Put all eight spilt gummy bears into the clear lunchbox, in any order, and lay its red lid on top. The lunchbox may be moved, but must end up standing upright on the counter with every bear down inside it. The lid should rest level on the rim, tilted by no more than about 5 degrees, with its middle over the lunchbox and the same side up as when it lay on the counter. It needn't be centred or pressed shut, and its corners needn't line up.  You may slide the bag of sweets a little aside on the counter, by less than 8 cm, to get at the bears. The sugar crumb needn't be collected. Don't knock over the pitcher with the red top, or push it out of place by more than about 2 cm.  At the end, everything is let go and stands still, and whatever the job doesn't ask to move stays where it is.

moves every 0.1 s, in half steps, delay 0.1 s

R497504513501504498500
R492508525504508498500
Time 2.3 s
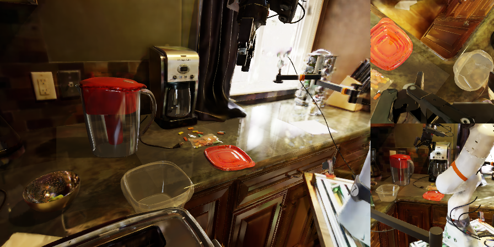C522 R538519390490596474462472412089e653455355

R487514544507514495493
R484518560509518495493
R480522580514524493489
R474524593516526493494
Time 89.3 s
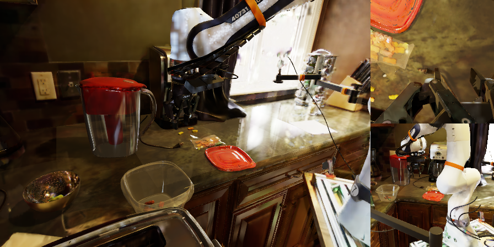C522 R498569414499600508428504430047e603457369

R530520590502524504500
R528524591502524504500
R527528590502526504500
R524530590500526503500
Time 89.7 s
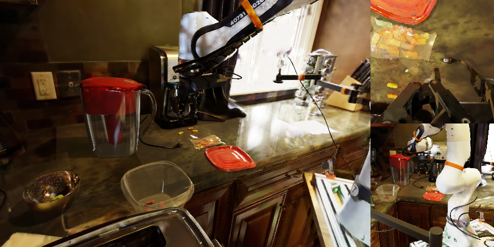C522 R504570430497600510419504441048e603458372

R523532592500526503500
R520530592500526503500
R516532594499526504500
R513532594499526504500
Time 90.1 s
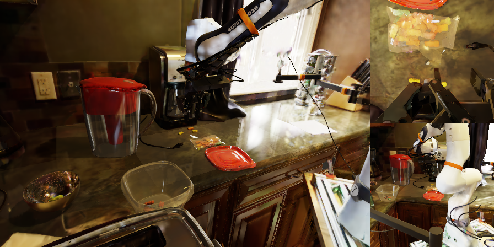C522 R509573441498599511413504450048e602459374

R513538594499524504500
R511542593499524504500
R503536565499518504500
R501540558499516504500
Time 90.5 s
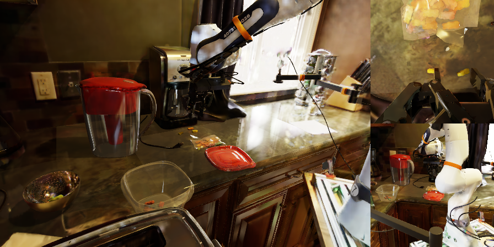C522 R514576457498599513408503462048e599461379

R497540550499516504500
R499542548498516506500
R496534539497512503500
R496538530497508503500
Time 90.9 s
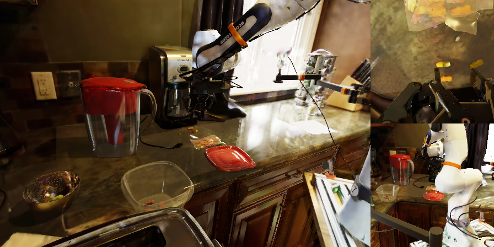C522 R515580463497599514406502467048e597463381

R494538523497506503500
R492538519497506503500
R493536518496506502500
R494534516496506502500
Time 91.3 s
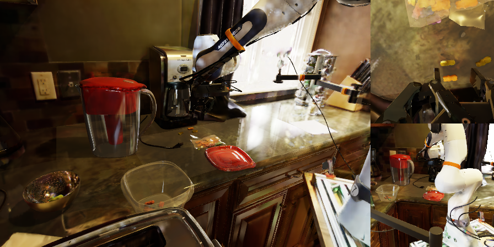C522 R516583466497599515405502470048e594465383

R494532516497506503500
R494532516497504503500
R496532515497504503500
R495526512
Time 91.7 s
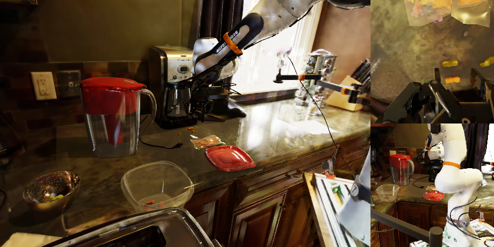C522 R516586467497599515404502471048e593466384

R494520511
R494516508
R492514506
R492514506
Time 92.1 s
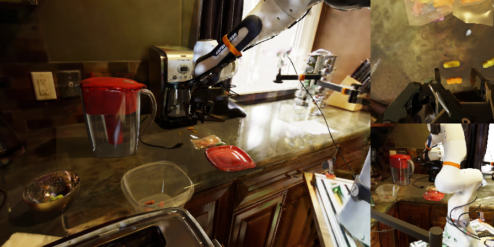C522 R516588468497599515404502472048e592467385

R492514506
R495512506
R495510503
R496506502
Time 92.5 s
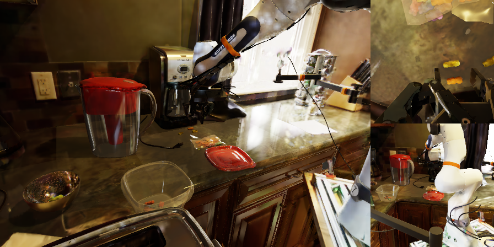C522 R516589469497599514404501473048e591467385

R496502499
R497498497
R500496497
R501496496
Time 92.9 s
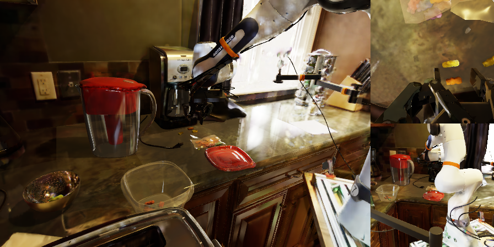C522 R515590469497599514404500473048e590468386

R503498497
R503498497
R503498497
R503498497
R503498497
R503498497
R502514501500490500500
R502526504500482500500
R501536506500478500500
R501542508500480500500
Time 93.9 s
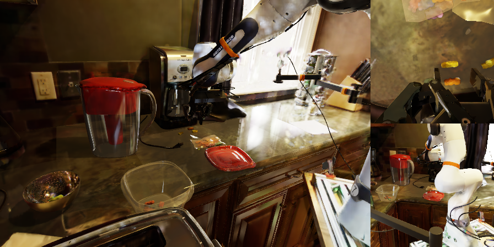C522 R515590469496599513405500469048e591468386

R499536507500486500500
R498532506500492500500
R497528503
R496526505
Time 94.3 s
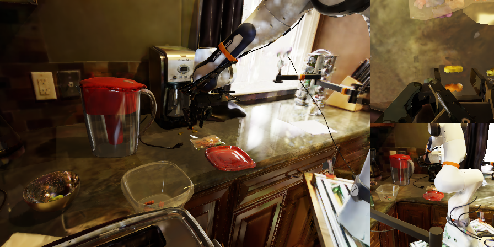C522 R515595470495599512408500461048e590470388

R496524505
R496524505
R497526503
R497520503
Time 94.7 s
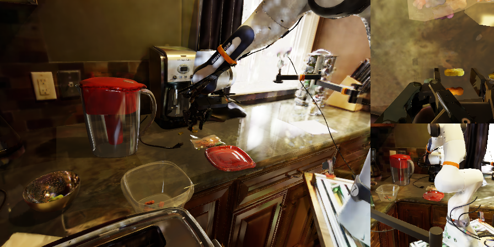C522 R515597470495599512408500460048e589471389

R497516503
R497512503
R497510503
R497508503
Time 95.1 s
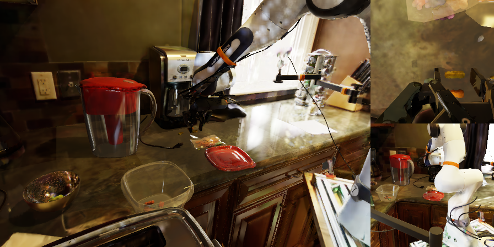C522 R515599470495599512408500460048e588471389

R497508503
R497506503
R499504502
hold
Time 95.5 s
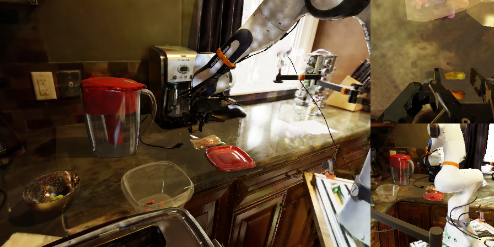C522 R515600470495599512408500460048e587472390

hold
hold
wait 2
R499498502500500500460
R499498502500500500460
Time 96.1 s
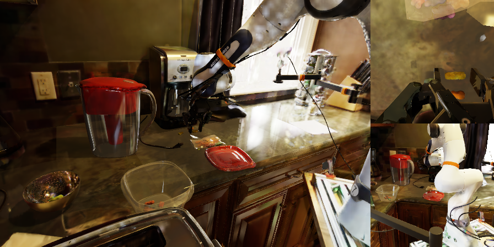C522 R515600470495599513408500460046e587472390

R500500500500500500460
R500500500500500500466
R501500498500500500474
R501500498500500500474
